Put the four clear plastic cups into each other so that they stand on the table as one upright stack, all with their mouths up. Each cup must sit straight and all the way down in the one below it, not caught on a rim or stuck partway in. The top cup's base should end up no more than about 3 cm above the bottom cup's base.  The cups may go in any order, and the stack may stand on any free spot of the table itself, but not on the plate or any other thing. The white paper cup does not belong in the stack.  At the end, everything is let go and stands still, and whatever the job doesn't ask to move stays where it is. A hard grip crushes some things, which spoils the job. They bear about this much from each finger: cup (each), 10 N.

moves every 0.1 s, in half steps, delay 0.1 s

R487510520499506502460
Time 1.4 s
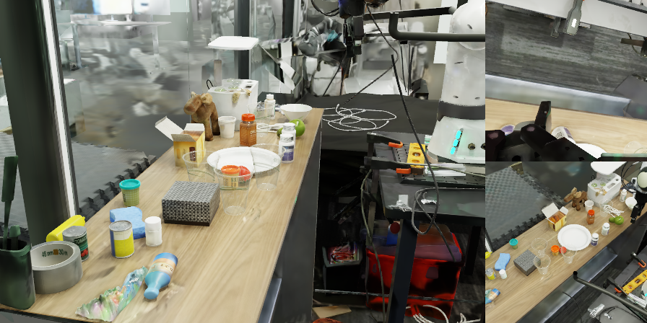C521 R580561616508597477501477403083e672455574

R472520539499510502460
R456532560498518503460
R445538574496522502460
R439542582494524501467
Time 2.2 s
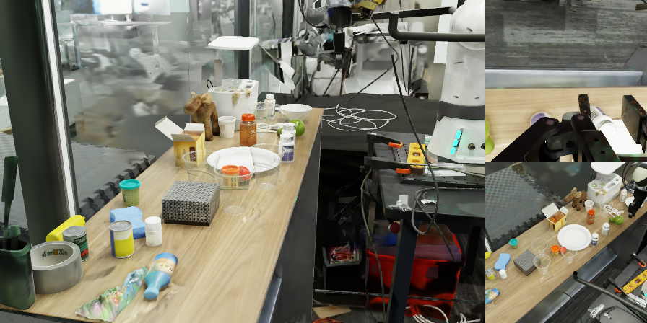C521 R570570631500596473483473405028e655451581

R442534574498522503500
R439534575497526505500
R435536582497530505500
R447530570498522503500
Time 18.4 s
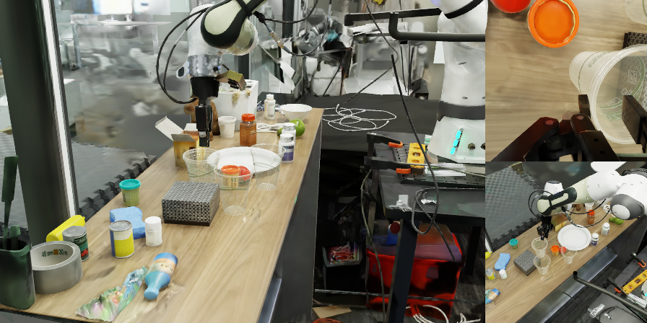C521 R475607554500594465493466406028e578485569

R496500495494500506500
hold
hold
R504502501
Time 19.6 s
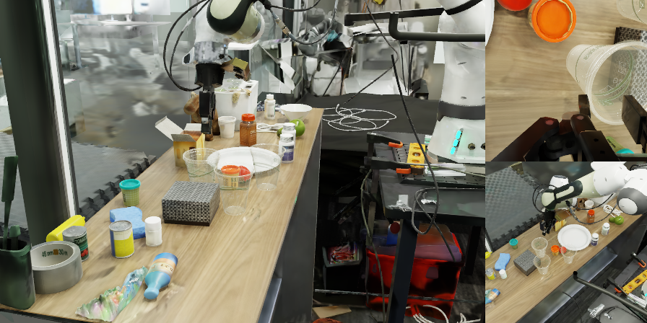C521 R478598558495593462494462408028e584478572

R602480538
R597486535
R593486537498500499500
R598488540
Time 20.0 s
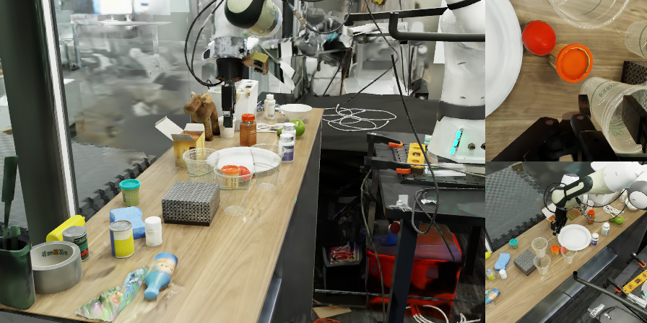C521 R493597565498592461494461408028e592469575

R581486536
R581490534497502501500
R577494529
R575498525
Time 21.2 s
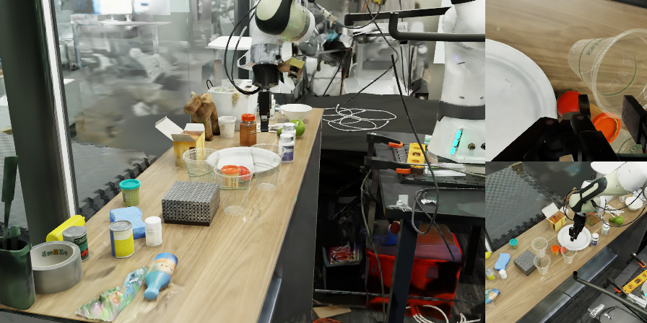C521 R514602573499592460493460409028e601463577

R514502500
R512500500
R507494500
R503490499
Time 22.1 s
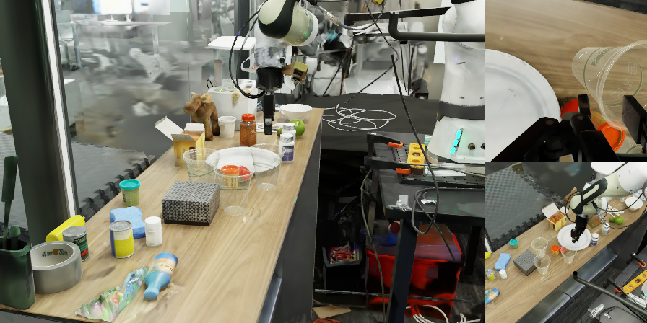C521 R517604573498592460493460409028e602462577

R501494498
R503496499
hold
hold
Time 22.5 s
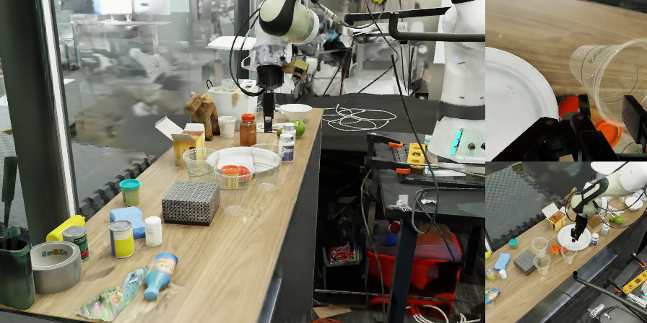C521 R517602573497592460494460409028e603462577

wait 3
R499514494
R498528492
R497544483
R494562480
R493570478
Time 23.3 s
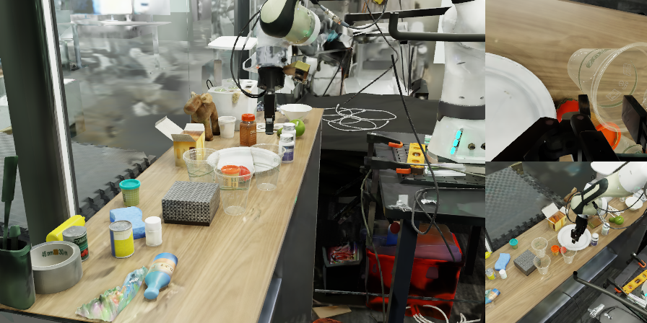C521 R518605571497591459493459409028e601463577

R490572479
R489562483
R486550488
R483534493
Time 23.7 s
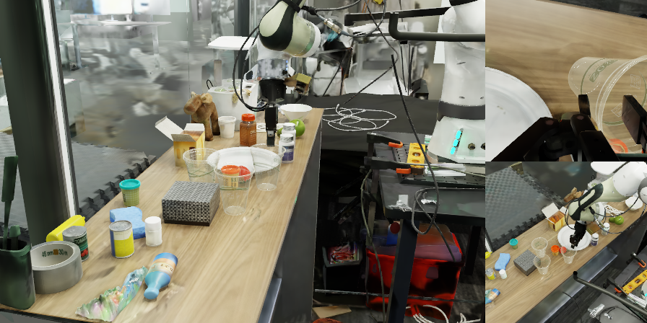C521 R519612568498592460492460409028e598465576

R481524497
R479516499498498503479
R478514500498498503479
R481516500499498502482
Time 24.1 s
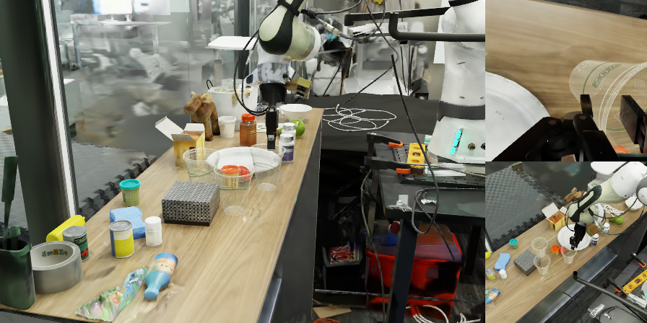C521 R519613568498591460492460409020e596466576

R481516500499498502491
R483516501
R487512501
R493508503
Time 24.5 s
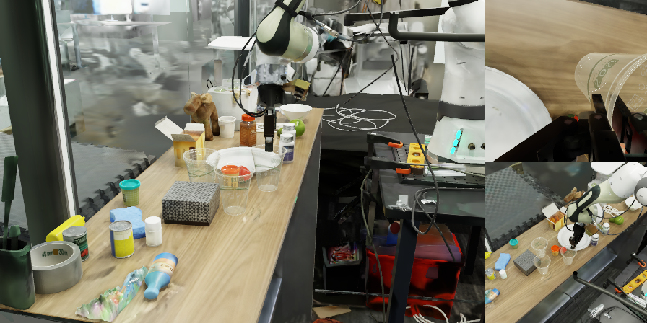C521 R517614567498591459494459409006e595467576

R498502503
hold
R502494501
R503494499
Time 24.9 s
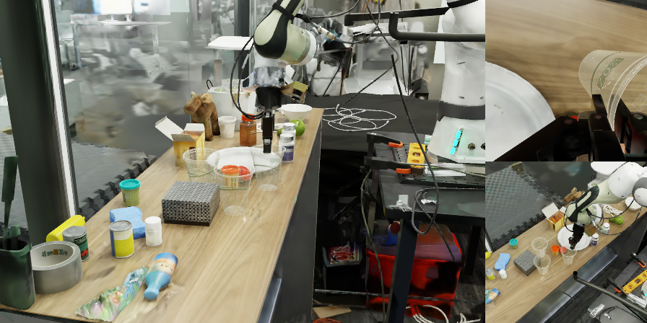C521 R516616568498591459494459409006e593468576

R503494492
R502494487
R502494482
R501494479
R501490479
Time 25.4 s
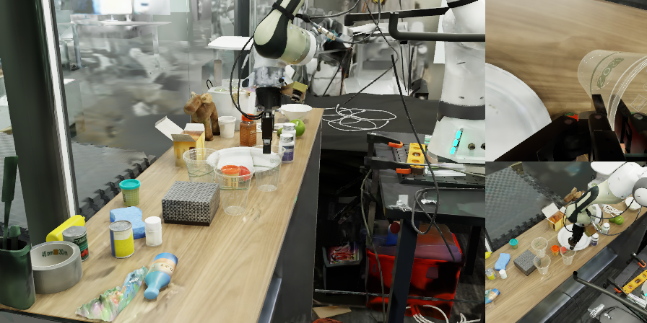C521 R516616566498591459494459409006e593468576

R503488481
R503482481
R502474482
R504458483
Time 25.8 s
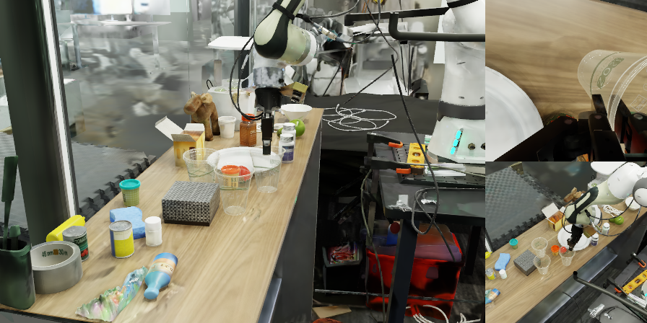C521 R515615564498591458495458409006e594468576

R504446486
R508422488
R514404493
R522378495503500495500
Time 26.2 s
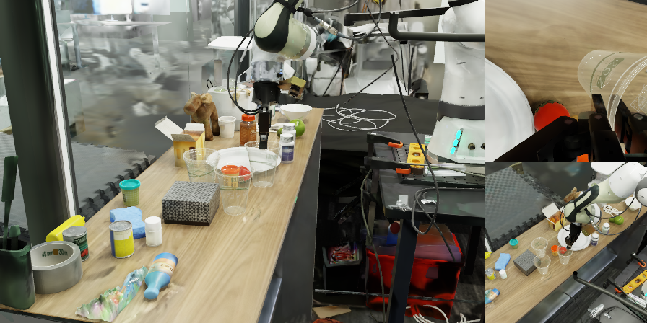C521 R513610562495591458495458409006e597466575

R529356500504500493500
R520344499504500493500
R509340494504502493500
R483380489504502493500
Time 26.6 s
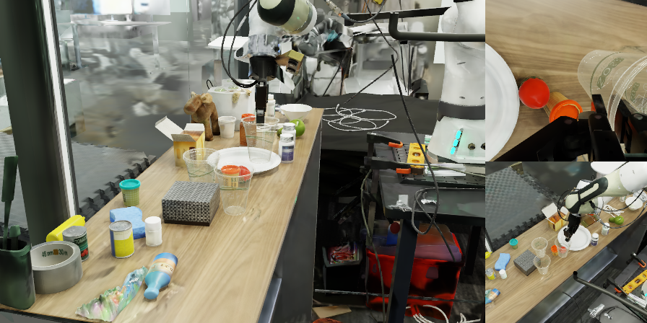C521 R510589562495591459495459409006e607459575

R458422484506502494500
R437462483507500493500
R424494484507500490500
R414512485508500488500
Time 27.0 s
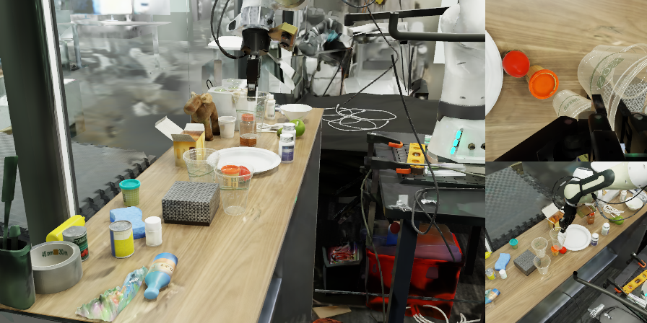C521 R502576558493591460496459409006e609458574

R406522486508500488500
R429524492507500490500
R432522491507500490500
R436516492507500490500
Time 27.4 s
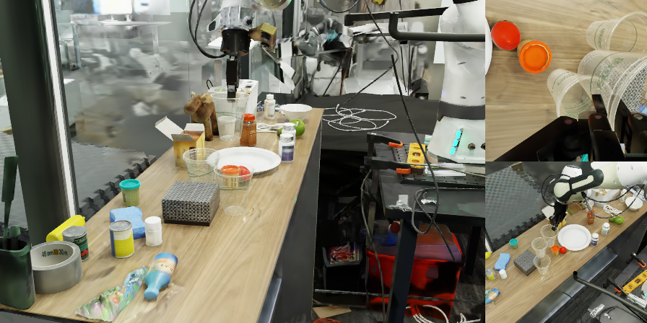C521 R490579556494592460495460408006e600463573

R439510491507500490500
R443508492505500492500
R461508494505500492500
R469510496507500493500
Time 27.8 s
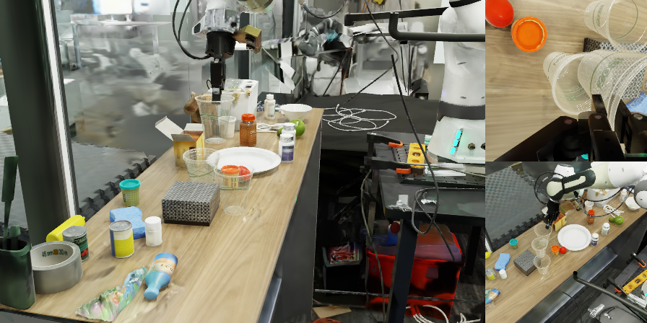C521 R482579555494592460495460408006e594467573

R476510496508500491500
R479508496508500491500
R482506495507500490500
R485506497505500492500
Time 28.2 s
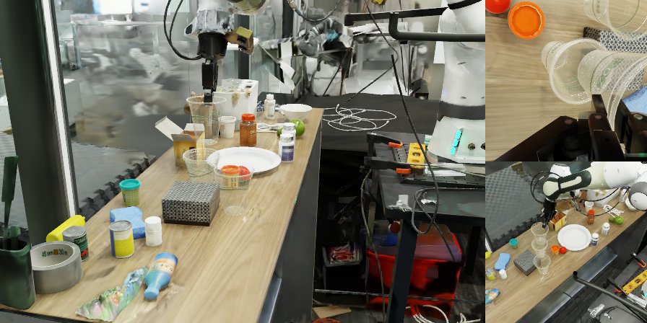C521 R478580554495592461495460408006e591470572

R486506500505500492500
R486508500507500493500
R490506501505500492500
R496506502505500492500
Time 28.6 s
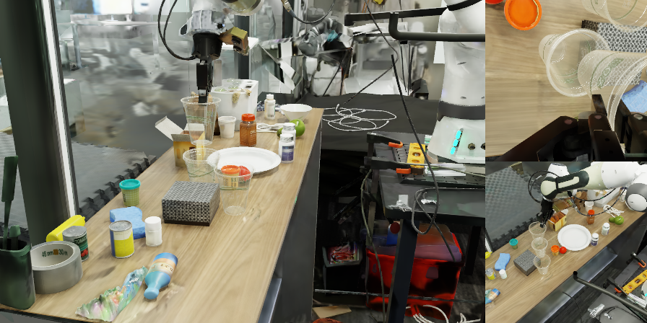C521 R474580553494592460495460408006e588472572

R502506501507500490500
R505506503508502491500
R507504504507502493500
R509504504507500493500
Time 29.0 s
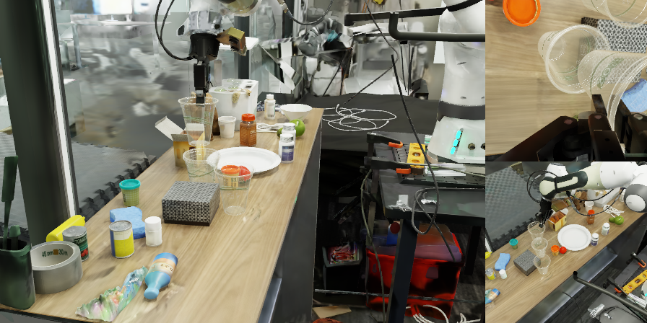C521 R473580553495592461495461408006e587473572

R508504503504500493500
R504502501503500495500
hold
R501502503
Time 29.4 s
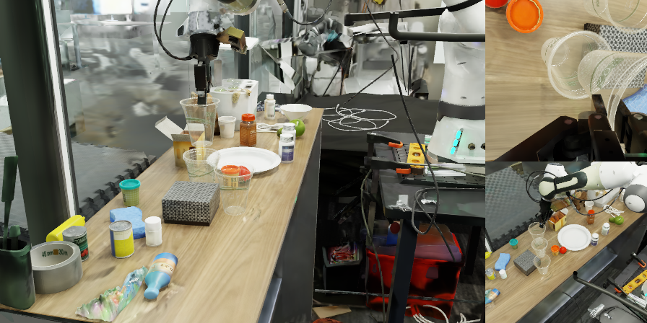C521 R474580553498593463494463408006e587474572

hold
hold
R501514503
R502526501
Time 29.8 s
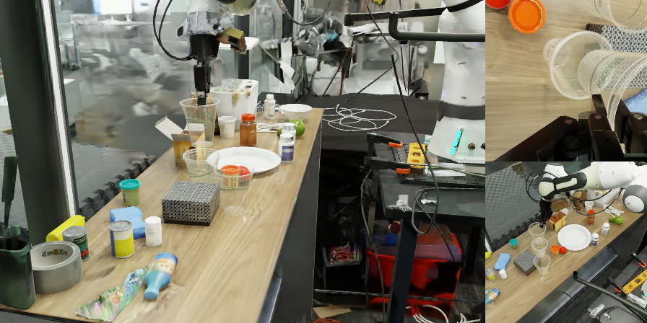C521 R474581553498593463493463407006e587474571

R500546500
R500560500
R497574498
R494582498
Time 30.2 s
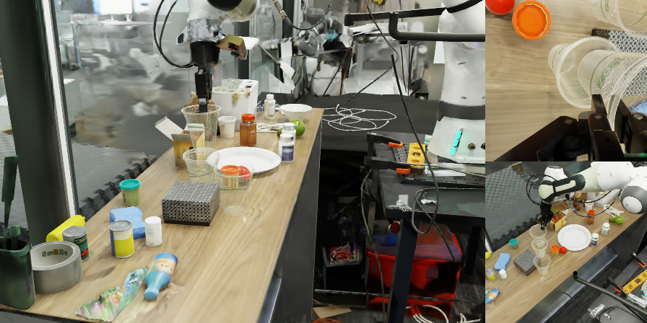C521 R475588554500593464492464407006e584477571

R493582496498498506500
R494576491497500508500
R493562488496500507500
R493550488495500508500
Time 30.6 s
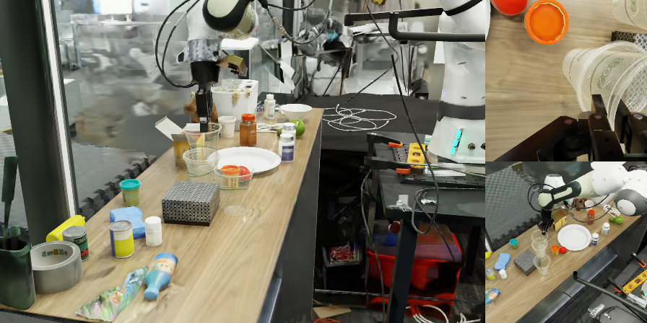C521 R475598555501594466492466406006e581481571

R493534488495500508500
R492524490493500507500
R492512490493500507521
R492506490493500507521
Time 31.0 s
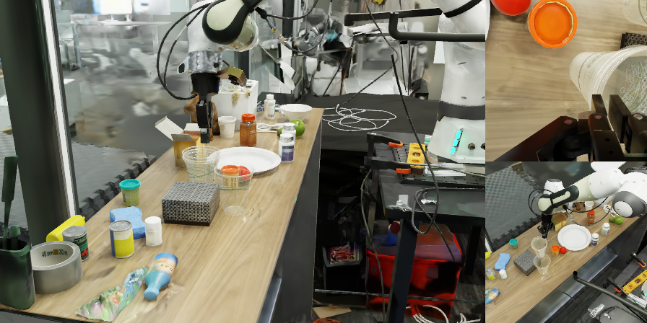C521 R476605554501594466492466406008e579483571

R491500492495500508518
R491498492495500508510
R491498492495500508500
R495500492494500506500
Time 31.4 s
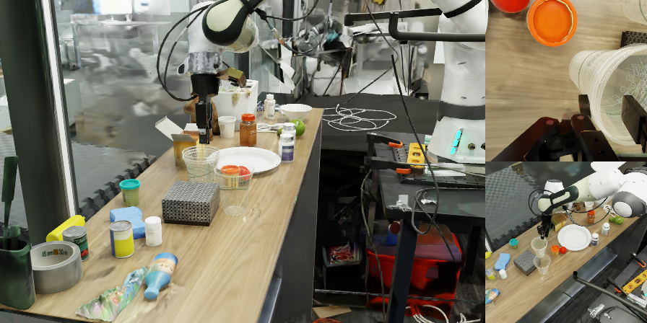C521 R475605554500594465493465406027e579484571

hold
R504502501
R505502503
R506500502
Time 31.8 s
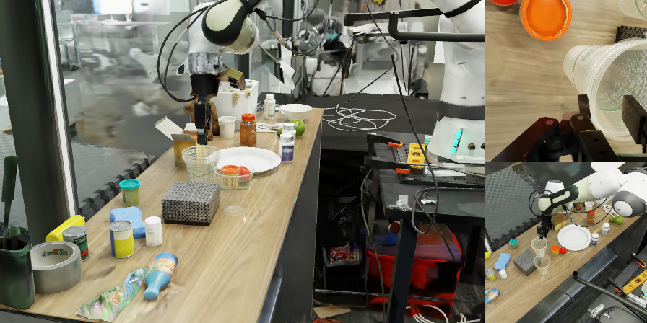C521 R474605553498593463494463407028e579484571

R504498501
R504478501
R507456504
R527436496
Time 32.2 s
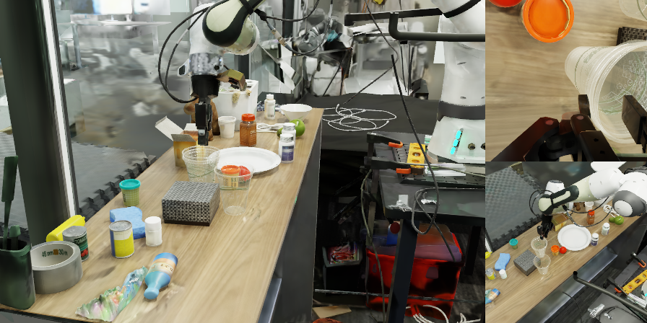C521 R474605554497593463494463407028e580482572

R548418486
R576434468498500496500
R596454453
R598476449496500495500
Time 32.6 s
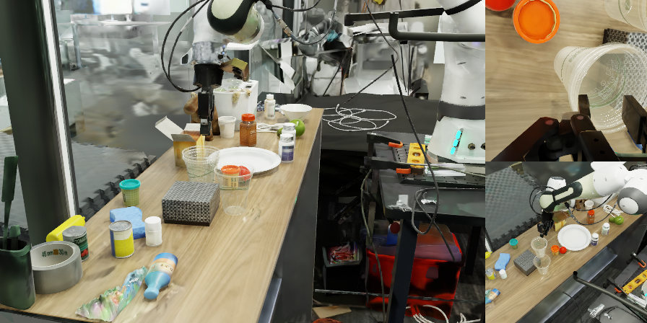C521 R479597550497592461495461408028e584477571

R588498450
R572510456
R559514465
R547512469500502500500
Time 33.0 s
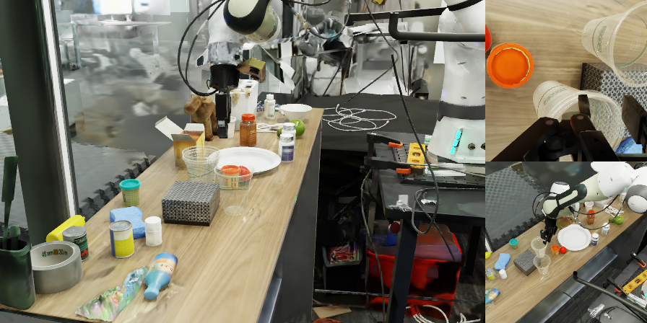C521 R489599543498592460494460409028e589472570

R533504479
R524502485
R518500488
R515500488
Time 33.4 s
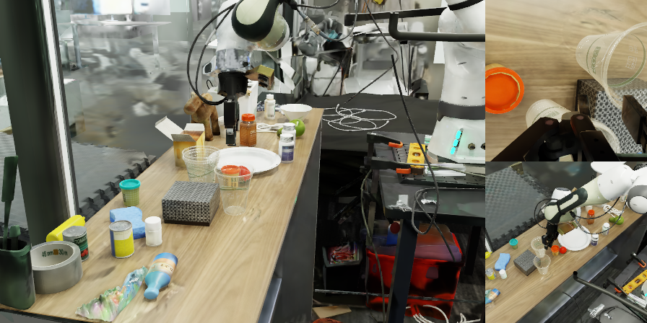C521 R493601540498591460493460409028e590471569

R514500485
R514500485
R513502484
R510500488
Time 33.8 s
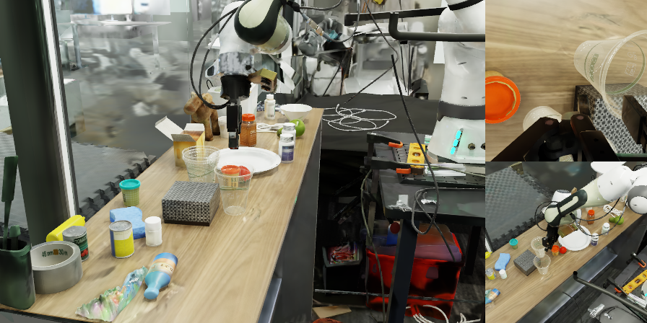C521 R494603538498591460493460409028e590471568

R508498491
R505494496
R502492497
R501492498
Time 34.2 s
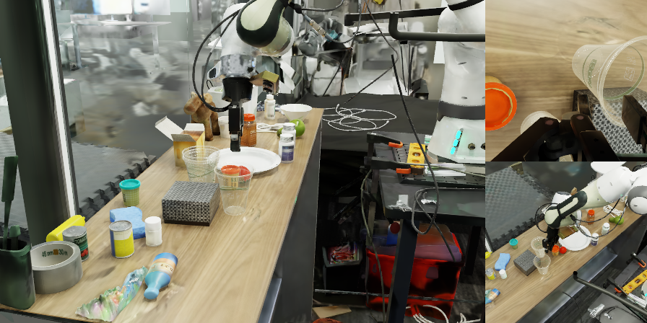C521 R495604537498591460493460409028e590471568

R501492498
R501492498
R503492499
R503494502
R502496504
R502500504
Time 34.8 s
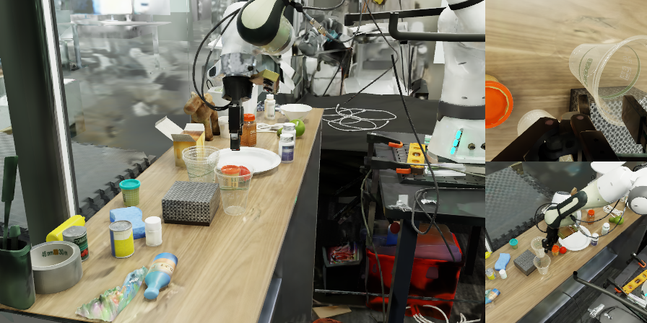C521 R495603536498592460494460409028e590471567

hold
hold
hold
hold
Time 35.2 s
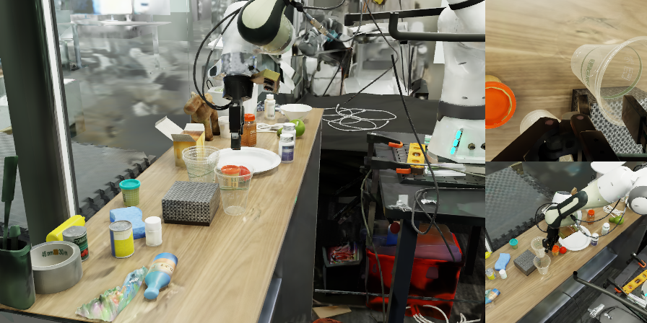C521 R496603537498592460493460409028e591471567

hold
R500512493
R502524489
R502542482
R498558477
R493566474
R490568475
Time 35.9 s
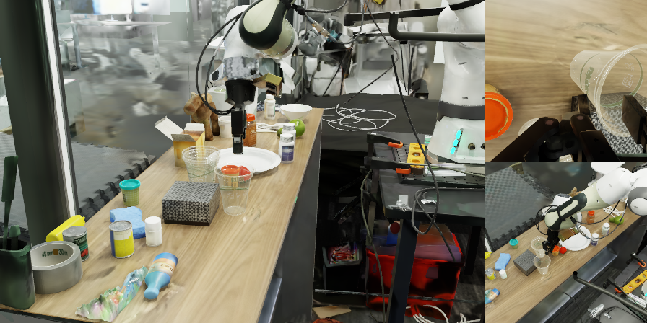C521 R497607535498592460492460409028e589472566

R486560477
R483548482
R478532486
R477520487
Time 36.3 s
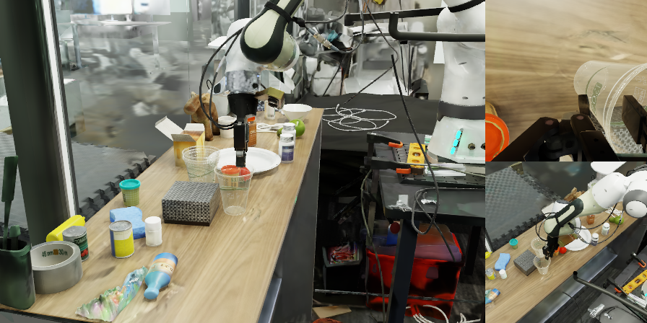C521 R499613533499592461492461408028e587475565

R476514489495498504478
R478512490495498504478
R479512491496498502481
R481514492498498503491
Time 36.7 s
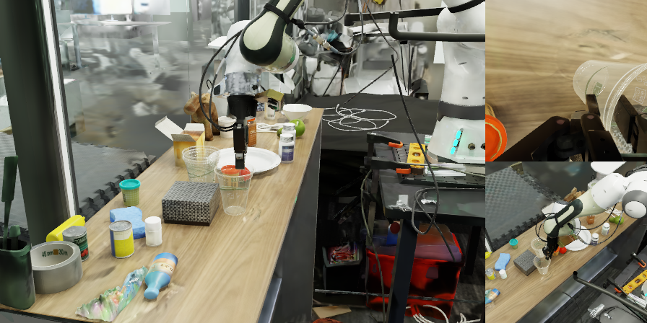C521 R498614532498592460493460409006e586475565

R483512493
R485512497
R491506499
R496502502
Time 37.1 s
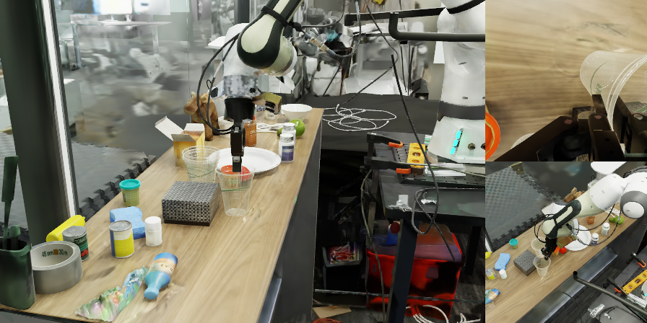C521 R496615531497591460494460409006e585477565

hold
R503496499
R503496499
R504496493
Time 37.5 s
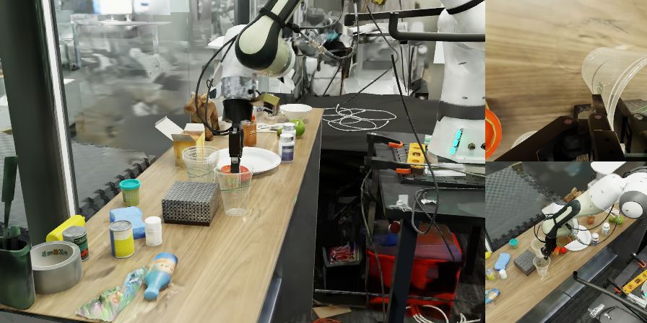C521 R495616532497591459494459409006e584478566

R503496488
R504494483
R500494481
R500492481
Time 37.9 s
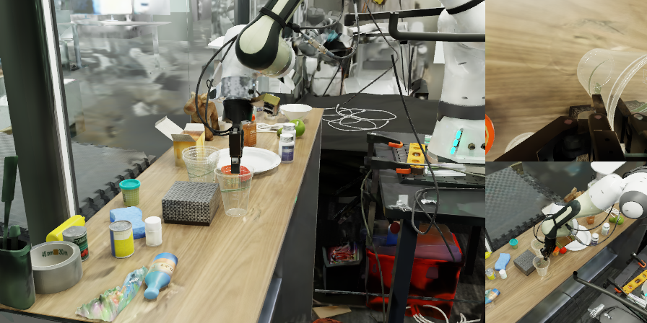C521 R495615530497591459495459409006e584478565

R500490481
R502486482
R502480482
R503466485
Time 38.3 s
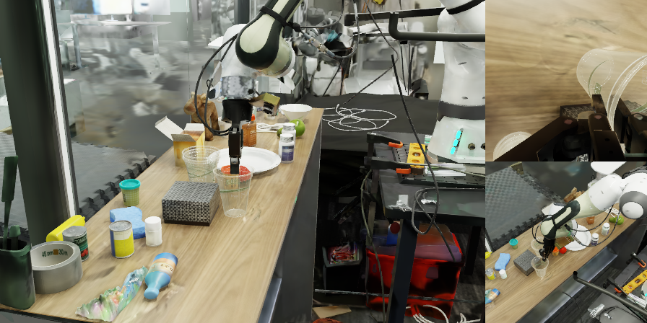C521 R495614527497591458496458409006e584477565

R505452489
R508430495
R512412500
R517388504504502493500
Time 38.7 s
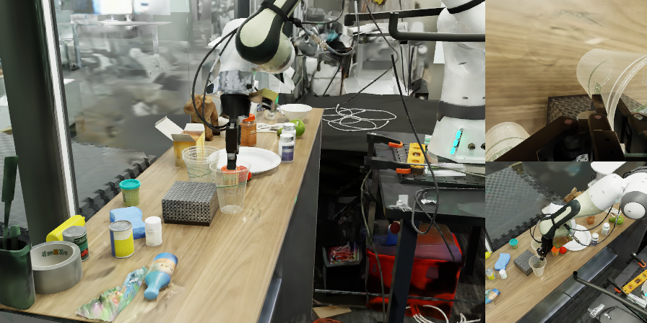C521 R493610525495591458495458410006e586476564

R522370507506502494500
R523356513507502493500
R524350518509500494500
R507370545509500494500
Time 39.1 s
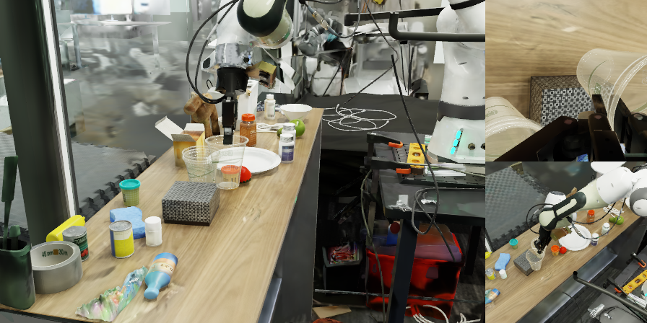C521 R491590525495591458495458409006e593469565

R487392571509502494500
R471436588510502492500
R461474596508502491500
R458498590508502491500
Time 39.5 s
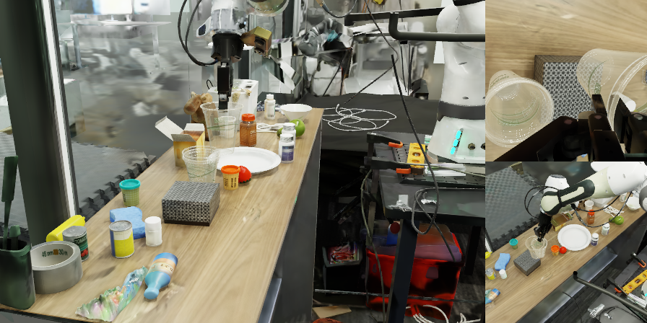C521 R487576534495591460495460409006e598465568

R457512580507500493500
R458518568507498493500
R464518555506498494500
R469514547506498494500
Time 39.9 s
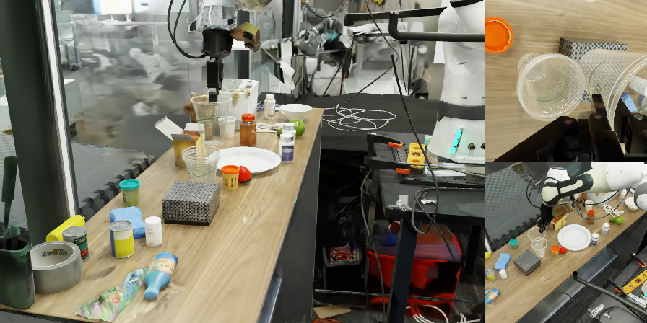C521 R481577544495592461493461408006e594467570

R481510536504496493500
R486506532504496493500
R490504529504496493500
R491504528506496494500
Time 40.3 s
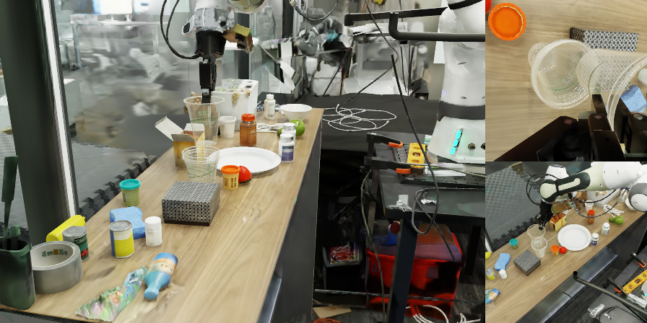C521 R477578548495592461493461408006e591470571

R491504528506496494500
R494504527506496494500
R494504527506498494500
R494504527506498494500
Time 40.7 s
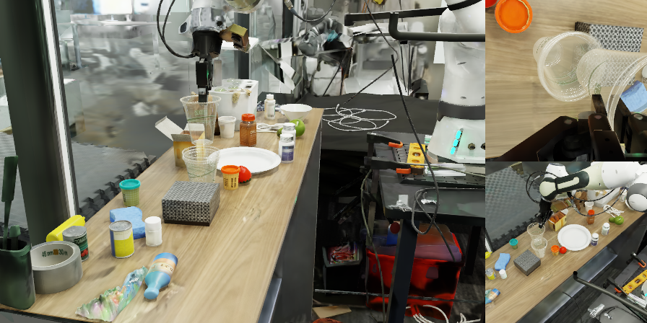C521 R475578551495592461493461408006e589472572

R499504523504498493500
R503504517504496493500
R506504513504496493500
R507504512506496494500
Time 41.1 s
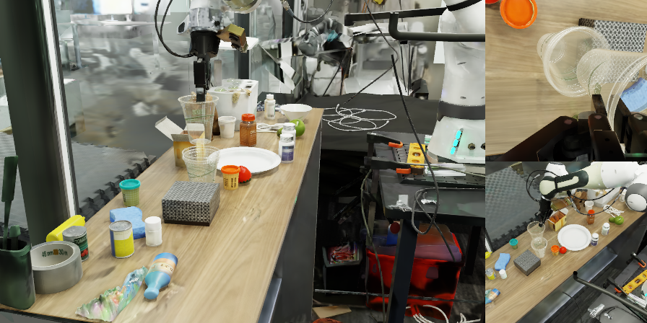C521 R474578552495592461493461408006e588473572

R508502510506498494500
R508502510506498494500
R506502509505498496500
R503502507
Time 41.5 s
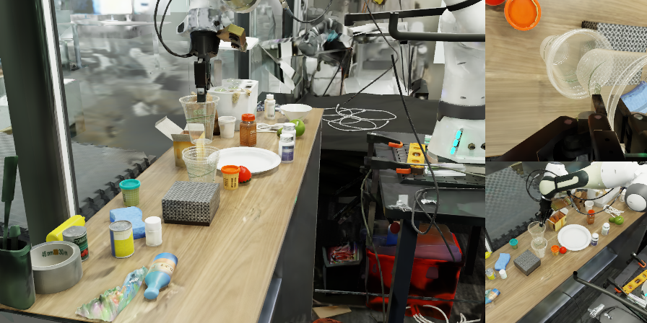C521 R474578553497593462494462408006e588473572

hold
hold
hold
hold
